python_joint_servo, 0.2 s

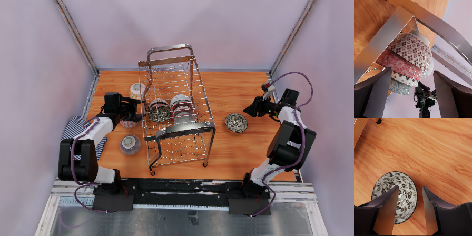R joints -25 95 61 -22 -56 -32, 378 -337 124, 63 62 -46, 55 -78 -29, 35. L joints -1 80 43 -5 23 -87, 365 197 136, 67 -41 -62, 65 -6 75, 66. Camera -178 -5 961, 51 3 -86, 3 -100 -2
right.servo_j([-0.443, 1.652, 1.056, -0.384, -0.984, -0.564])
right.gripper.move(0.035)
left.servo_j([-0.024, 1.390, 0.755, -0.087, 0.400, -1.517])
left.gripper.move(0.066)

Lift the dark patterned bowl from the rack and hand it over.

right.gripper.move(0.036)
left.servo_j([-0.207, 1.246, 0.693, 0.003, 0.160, -1.729])
left.gripper.move(0.064)
